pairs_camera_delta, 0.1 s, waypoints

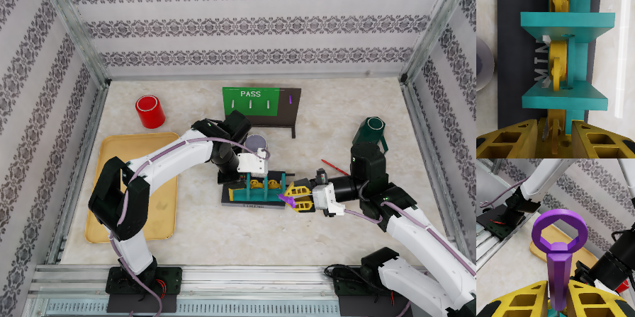R 116 88 767, -98 18 11, -19 -98 -10, 12. L 5 57 959, 32 47 82, -3 87 -49, 24. Camera 963, -3 -51 -86

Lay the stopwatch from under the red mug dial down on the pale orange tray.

R: position x=+1 y=+0 z=+1 grip=-12 | L: position x=+0 y=+5 z=+7 rotation rx=-0.4 ry=-0.2 rz=+0.5 grip=-1
